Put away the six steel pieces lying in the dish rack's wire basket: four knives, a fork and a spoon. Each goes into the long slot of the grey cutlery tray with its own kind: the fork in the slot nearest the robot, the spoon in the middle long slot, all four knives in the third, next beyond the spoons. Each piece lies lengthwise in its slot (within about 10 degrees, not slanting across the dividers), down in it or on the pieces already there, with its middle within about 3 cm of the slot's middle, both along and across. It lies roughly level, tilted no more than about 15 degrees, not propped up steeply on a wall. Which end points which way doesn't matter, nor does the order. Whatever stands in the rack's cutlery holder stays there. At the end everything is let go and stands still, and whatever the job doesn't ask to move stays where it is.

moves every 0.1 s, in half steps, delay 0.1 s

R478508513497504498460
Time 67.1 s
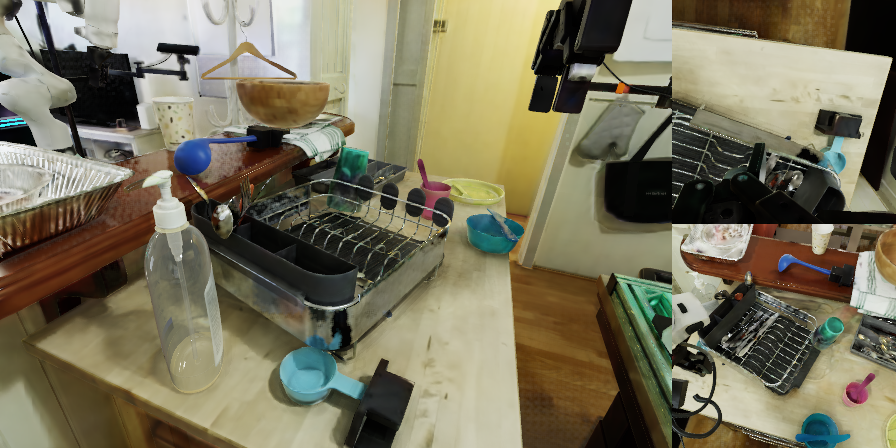C526 R554514341494599488474487404085e677441341

R454516529495508496460
R430524541494512495460
R413526551490516493460
R407526553492516491460
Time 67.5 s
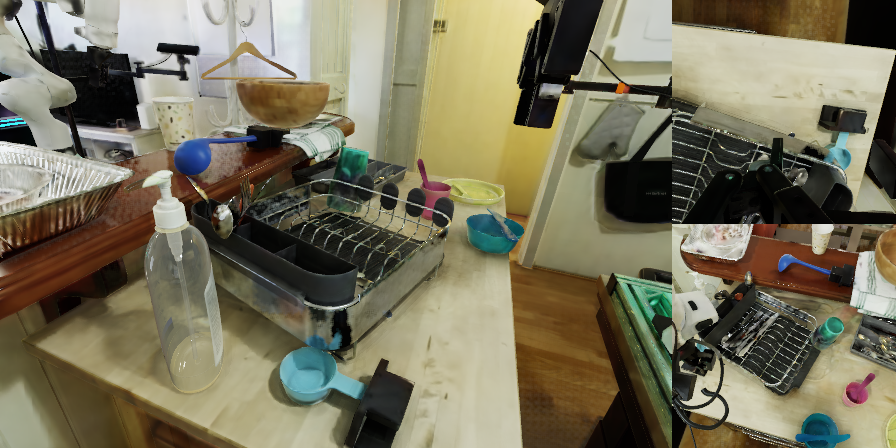C526 R549517345494599486470485406052e671439342

R402524552492516491470
R401524551490516493479
R402522550490516493489
R402522550490518493500
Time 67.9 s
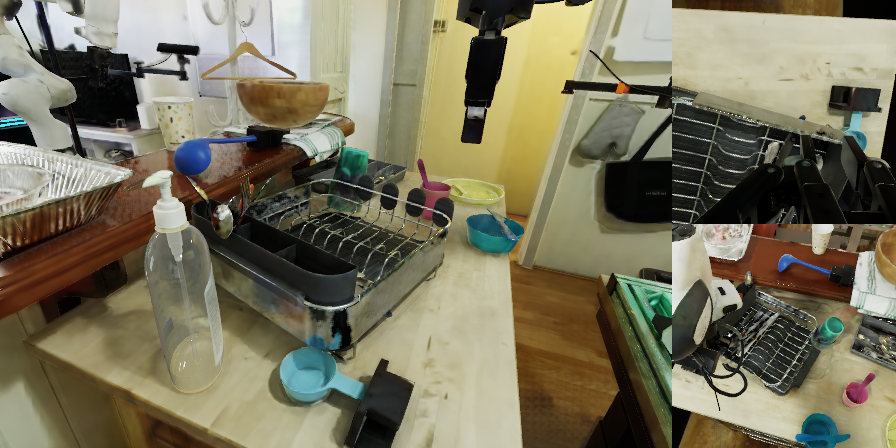C526 R537522353497598482463483409021e656437346

R402520550488518493500
R400520548488518493500
R400520548488518493500
R401522547488518493500
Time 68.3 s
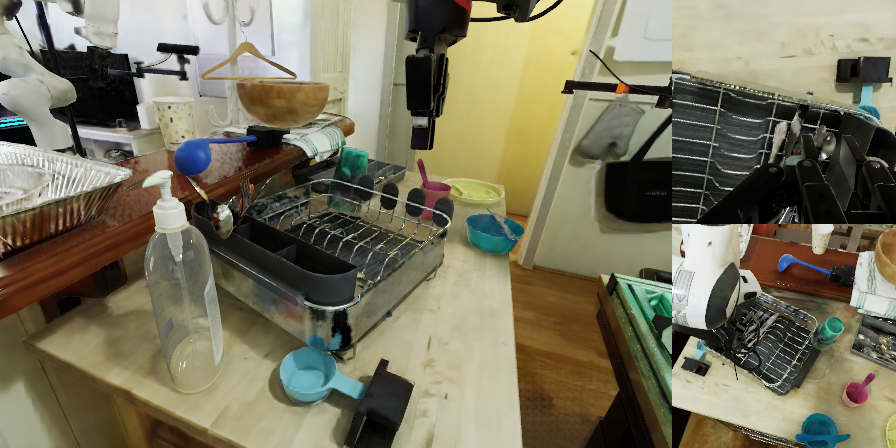C526 R526526360498598479456481412021e643437350

R403522545488518493500
R404522543485518494500
R405522542485518494500
R408522541485518494500
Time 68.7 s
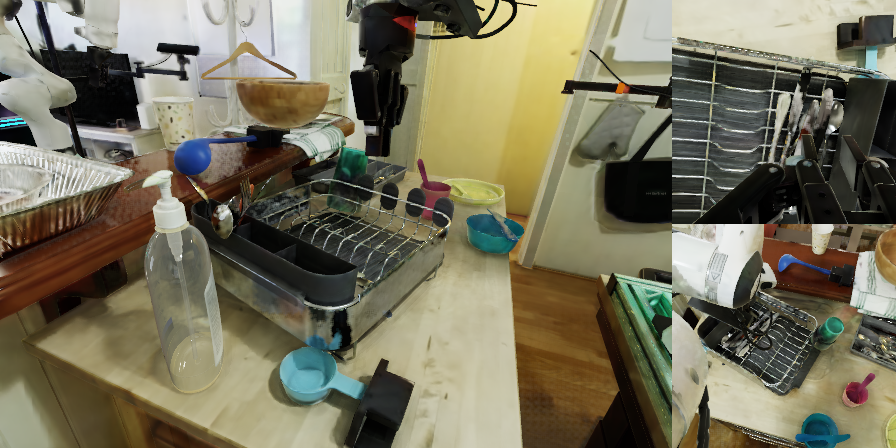C526 R512531368498597475448477418021e628441356

R412524539486516492500
R410528538486516492500
R416526533486514492500
R420534528488512493500
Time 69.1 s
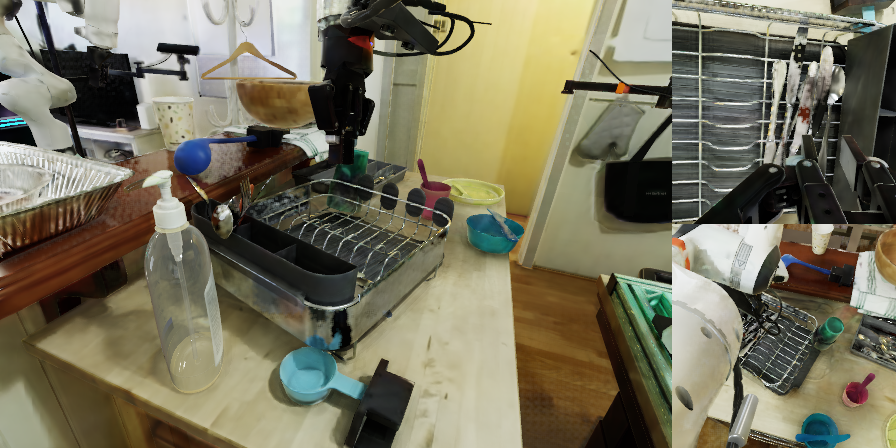C526 R500537374498596471442475423021e615447362

R426536523489510495500
R435534517489508495500
R450524511491506496500
R461520506494504495500
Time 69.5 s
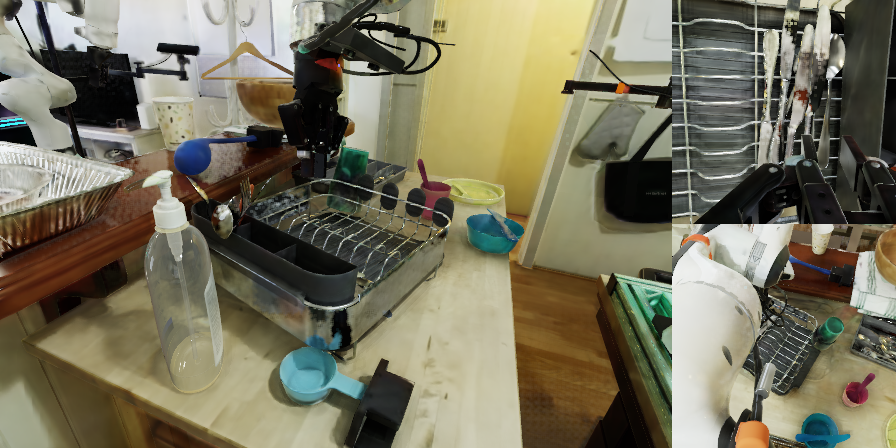C526 R492543377498595468439474425021e607453365

R469516502494504495500
R476512499495504496500
R480510497495502496500
R481508496
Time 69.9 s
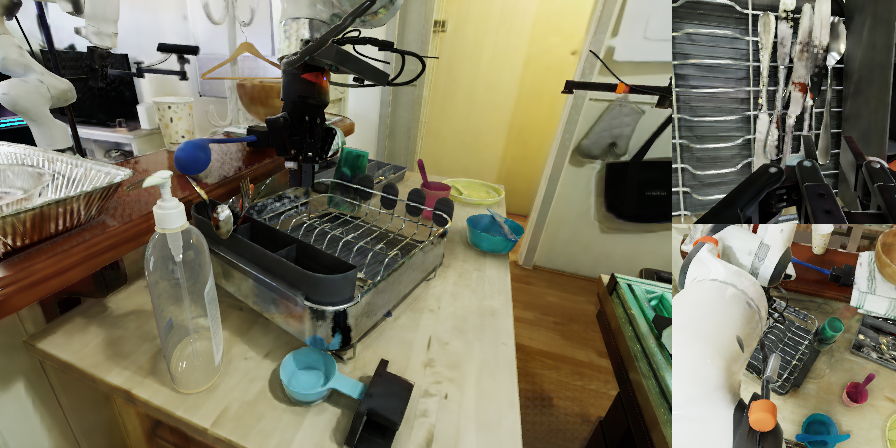C526 R488547379498595468438473426021e602457367

R481508496
R482508494
R482508494
R485504494
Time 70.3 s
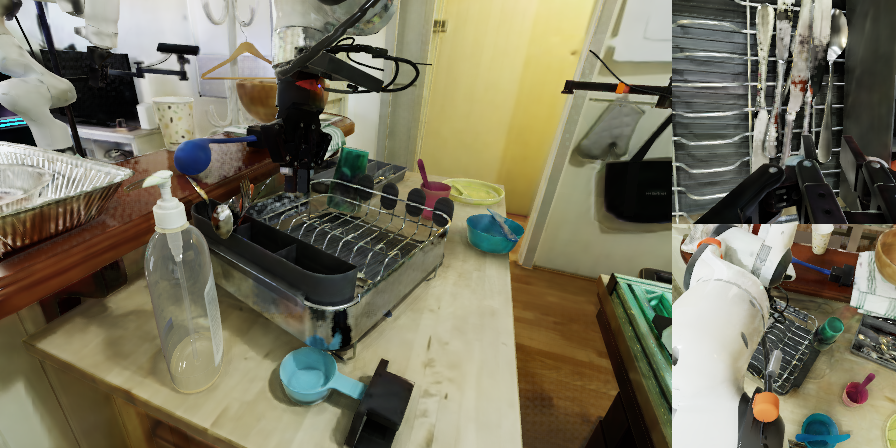C526 R486549379498595467438473426021e600459367

R488500493
R492496494
R492494494
R494492495
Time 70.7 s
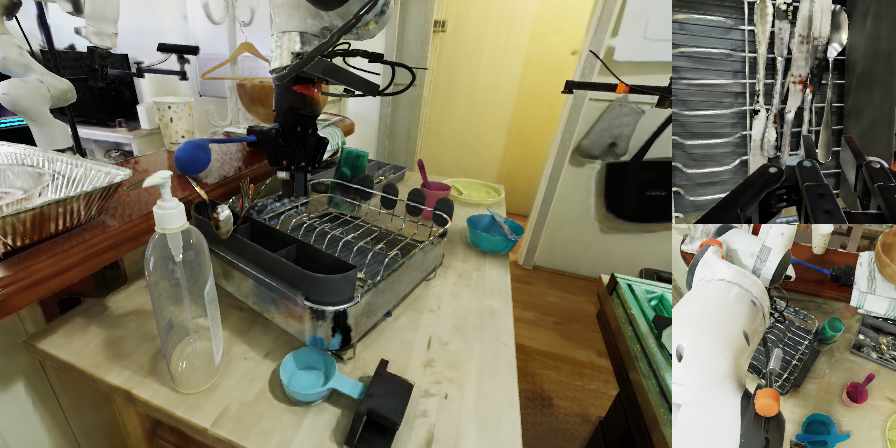C526 R485551379498594467438473426021e599460368

R496494495
R498496496
hold
hold
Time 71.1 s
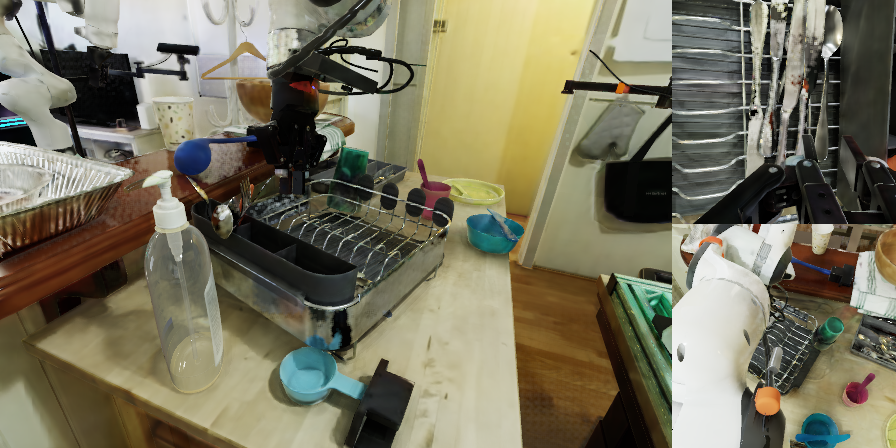C526 R485550378499594466438473427021e598461368

hold
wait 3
R497524498
R493548492
R488570489
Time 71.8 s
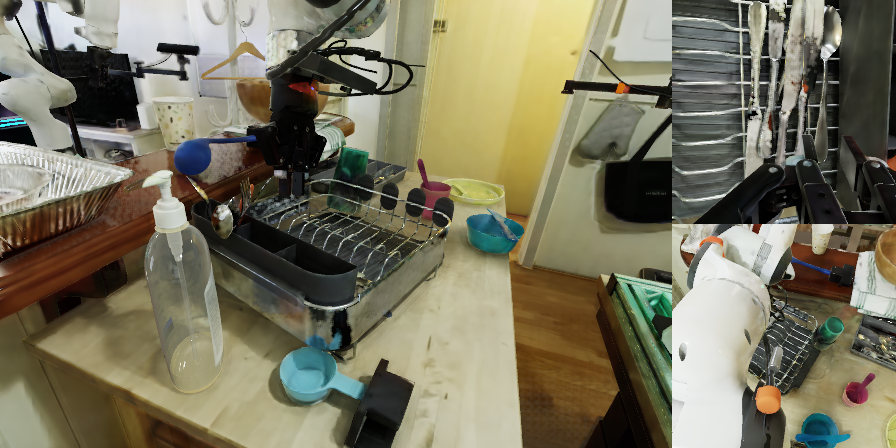C526 R485551378500594465437473427021e597462368

R483586490
R478592489
R480590490
R485564494
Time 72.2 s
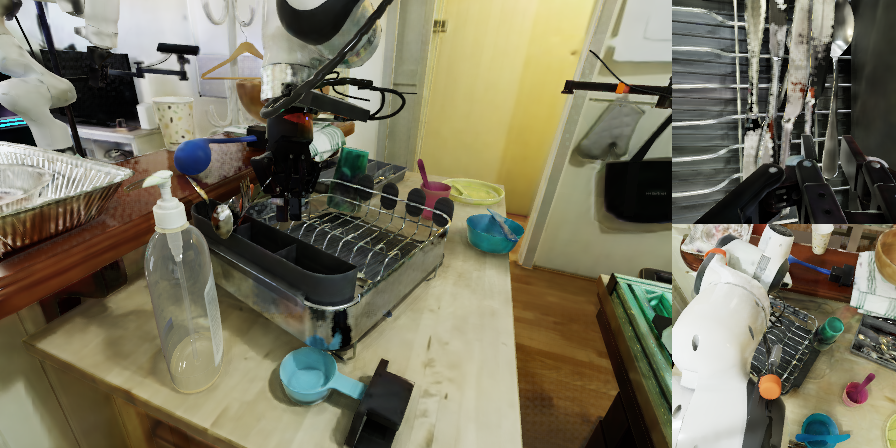C526 R483564376501594465436474427021e593466368

R486552495501498506500
R485544497502498507500
R487532498502498507500
R488528496502498507500
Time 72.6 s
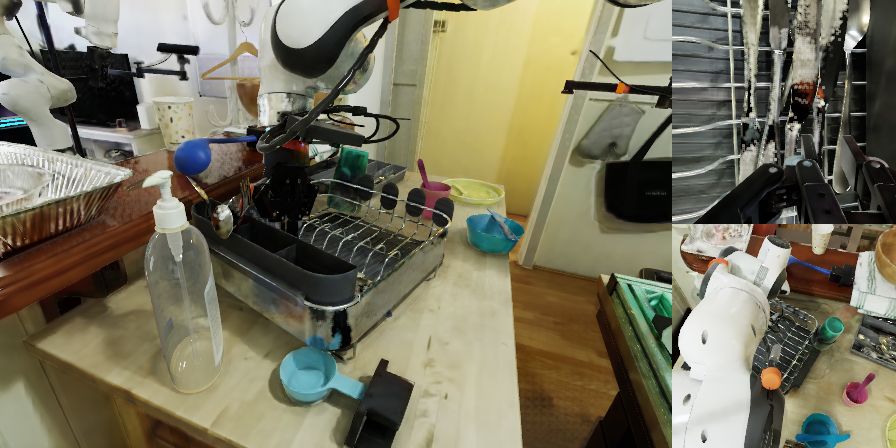C526 R482571375502594465436474428021e591470369

R491526496501498508500
R492524494501498508500
R493526492501498506500
R496520495501496506500
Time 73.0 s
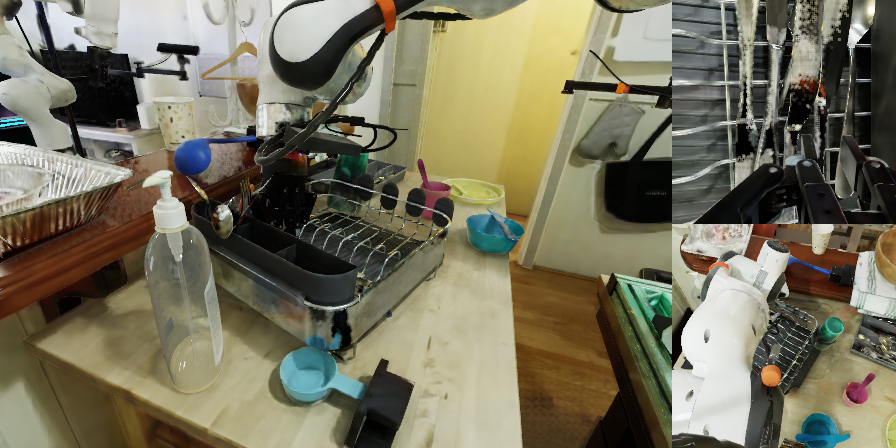C526 R481574374501594465436474428021e590471369

R496520495502496507500
R495520494502496507500
R495518494502496507500
R498520493502496507500
